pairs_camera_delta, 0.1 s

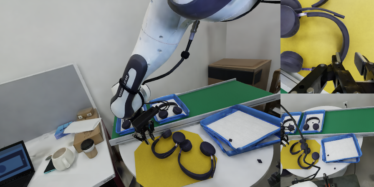R 52 247 643, 47 86 23, -75 52 -42, 30. Camera 599, -24 -88 -40

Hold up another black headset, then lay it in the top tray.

position x=-5 y=+8 z=+0 rotation rx=+0.0 ry=+4.2 rz=+0.7 grip=-1
